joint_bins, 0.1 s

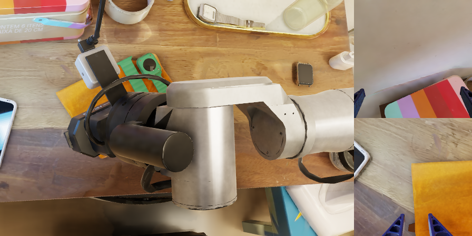R joints -59 -8 74 -99 -30 78 -17, 253 168 44, 28 38 -88, 46 -86 -22, 27. L joints -15 46 29 -132 59 88 83, 439 313 322, 79 -23 -57, -28 -96 0, 103. Camera 141 211 699, 16 -27 -95, -5 -96 27

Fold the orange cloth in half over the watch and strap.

129 129 130 132 129 125 127 57 128 128 128 128 128 128 128 255
